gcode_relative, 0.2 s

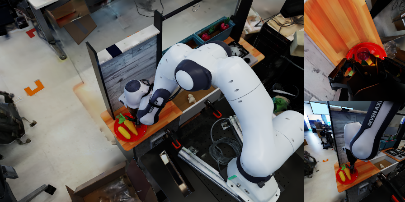R 542 193 150, 0 0 -100, -88 47 0, 62. Camera -36 487 1414, 43 -29 -85, -56 -83 0

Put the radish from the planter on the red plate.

G91 G1 X-9.5 Y3.5 Z35.6 A0.2 B0.0 C0.0 S88.4
